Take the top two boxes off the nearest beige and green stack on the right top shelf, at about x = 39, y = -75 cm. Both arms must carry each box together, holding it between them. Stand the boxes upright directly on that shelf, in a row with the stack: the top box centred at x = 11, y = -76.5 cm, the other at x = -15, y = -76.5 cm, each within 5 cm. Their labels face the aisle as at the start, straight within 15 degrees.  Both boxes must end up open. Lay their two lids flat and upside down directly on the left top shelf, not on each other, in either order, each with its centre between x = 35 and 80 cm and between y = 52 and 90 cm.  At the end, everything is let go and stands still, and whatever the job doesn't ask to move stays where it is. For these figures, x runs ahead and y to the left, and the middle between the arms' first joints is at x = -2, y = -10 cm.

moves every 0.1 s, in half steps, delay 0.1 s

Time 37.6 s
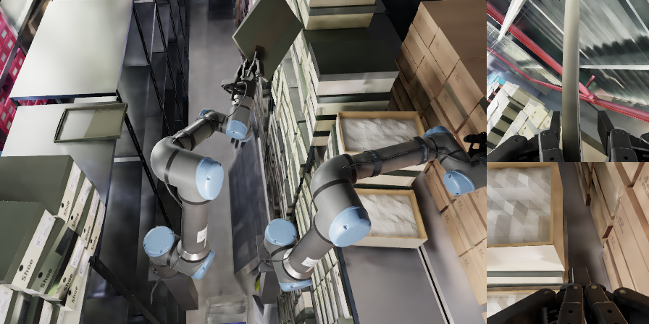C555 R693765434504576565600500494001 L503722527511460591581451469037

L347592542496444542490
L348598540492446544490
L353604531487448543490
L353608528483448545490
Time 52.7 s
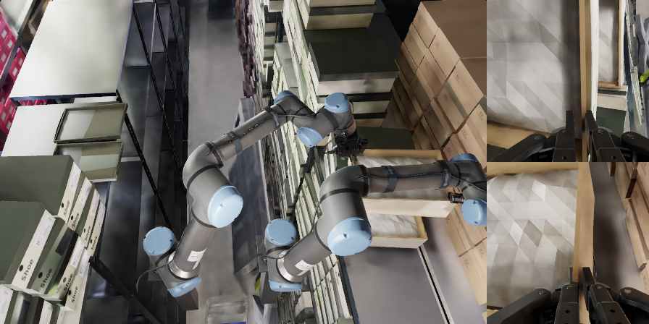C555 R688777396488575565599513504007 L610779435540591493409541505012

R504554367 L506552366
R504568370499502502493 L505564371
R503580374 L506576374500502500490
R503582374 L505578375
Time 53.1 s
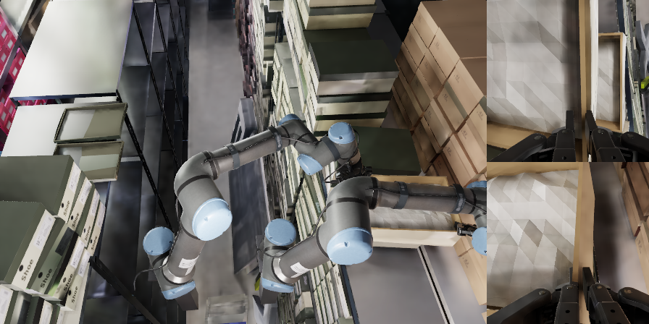C555 R689787372488576564599512503007 L611790412540591493409540505012

R502582376 L505576375
R502578376 L503574377
R503570384 L505566385
R503562394 L507558395500502500490
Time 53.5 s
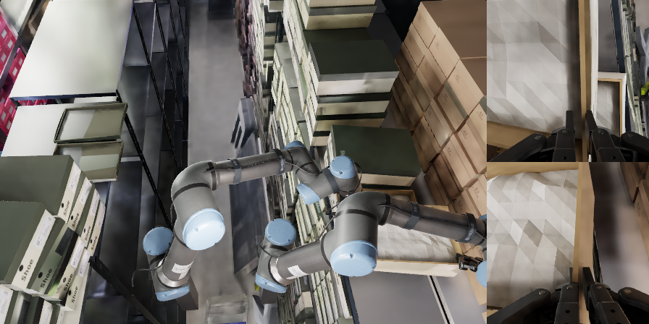C555 R690801349488576564599513503007 L611803389540591492409540506012

R504558415 L507556415
R503560427 L506560429
R503574457 L504576455
R501588476 L504590475
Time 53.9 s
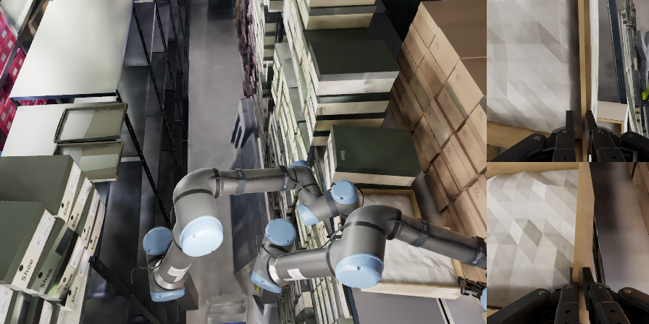C555 R691814335488576564599513503007 L613816375540591492409541506012

R499600494 L500600493
R497602498 L500602497
R497594500 L500594500
R499586502 L502586501
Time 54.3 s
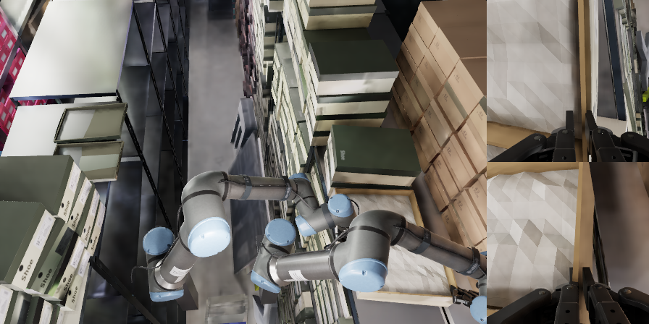C555 R691829335489576564599512503007 L613831375540591492409541506012

R498574503 L500572503
R498566503 L500564503
R496548505 L499548502
R498538503 L500536503
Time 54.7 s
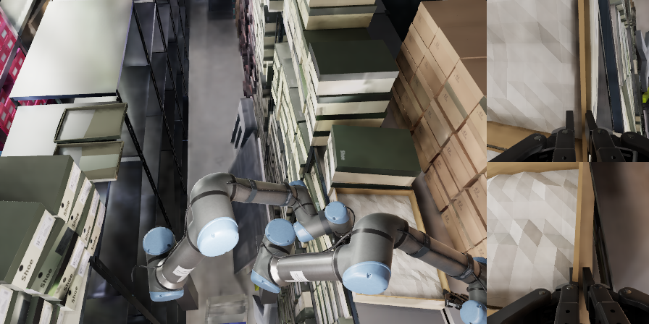C555 R691840335489576564599512503007 L613842375540591492409540506012

R498524503 L499524502
R498520503 L500518500
R499512502 L500510500
R499508502 L500508500
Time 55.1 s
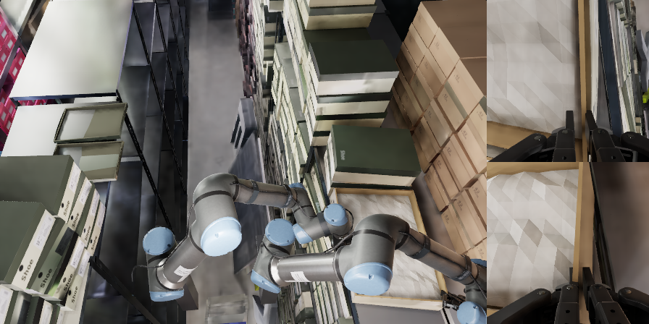C555 R691843335489576564599512503007 L613845376540591492409540506012

R499506502 L500504500
R499506502 L500504500
R499506502 L500504500
R499506502 L500504500
R499506502 L500504500
R499506502 L500504500
R499506502 L500504500
R499506502 L500504500
R499506502 L500504500
R499506502 L500504500
R499506502 L500504500
R499504502502502501533 L500504500500500500536
R499504502502502501533 L500504500500500500536
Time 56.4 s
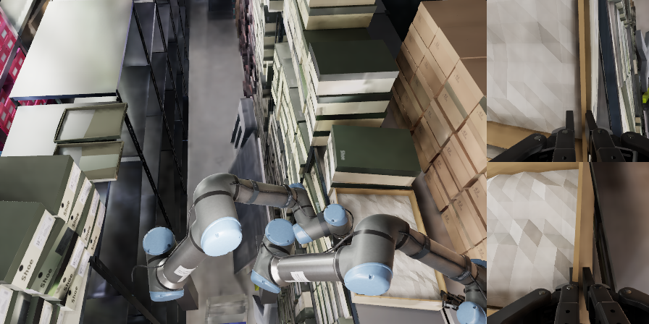C555 R691843336489575565599513503013 L613845376540591492409541507017

R497502500502500501533 L500500500500500500536
R500498497500500500522 L497500500500500500526
R501482488500500500509 L492482501500500500513
R505470481 L488466503
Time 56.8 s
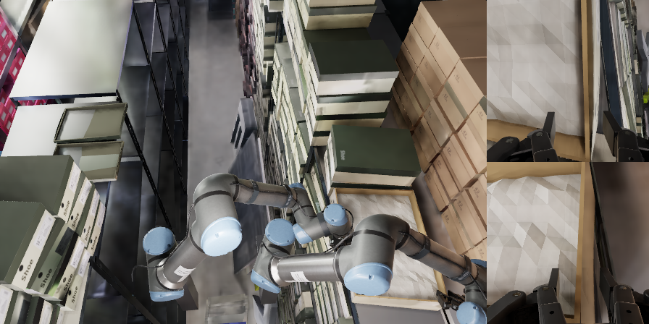C555 R690842335488575565599513503040 L613844376541591492409541506048

R507448475 L482446504
R505440474 L482436507
R503428482 L487424510
R503420490 L492420514
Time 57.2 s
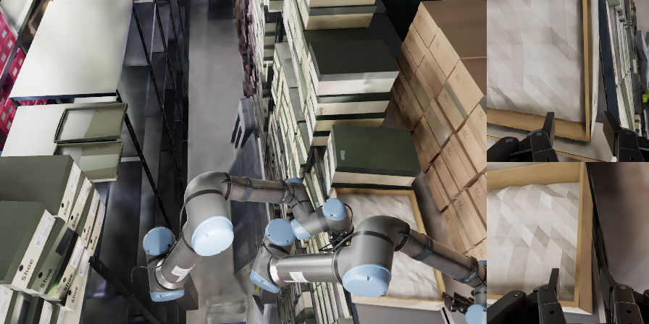C555 R691830331488575565599513503040 L610830377541591492409541506048

R501434498 L496436512
R500452497 L497456510
R498478499 L499482504
R501488498 L500494503
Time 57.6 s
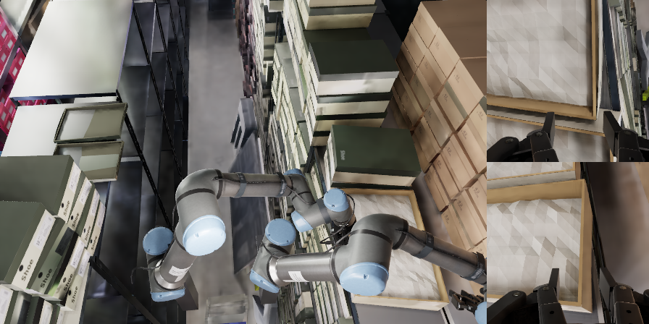C555 R691822331488575565599513503040 L609822379541591492409541506048

hold
hold
hold
hold
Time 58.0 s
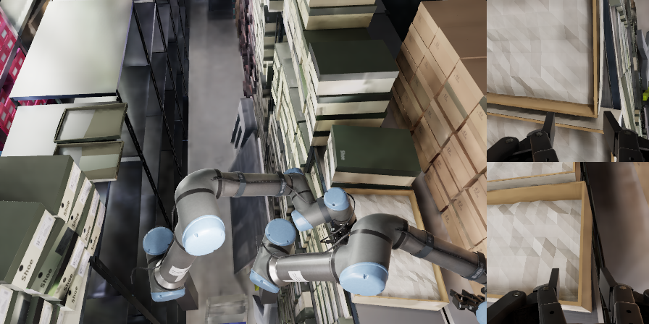C555 R691822331488575565599513503040 L609822379541591492409541506048

hold
hold
hold
hold
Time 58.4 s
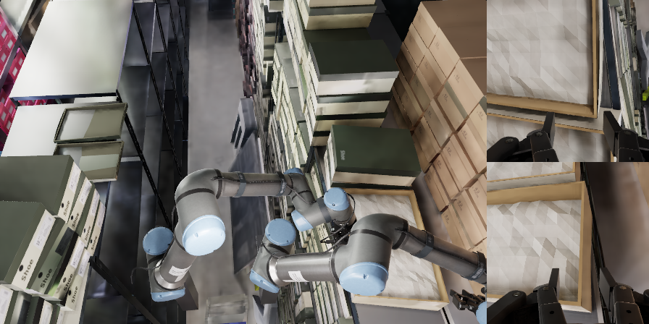C555 R691822331488575565599513503040 L609822379541591492409541506048

hold
hold
hold
hold
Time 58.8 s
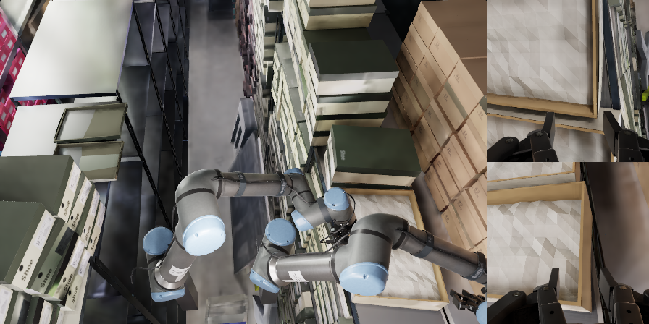C555 R691822331489575565599513503040 L609823379541591492409541506048

done
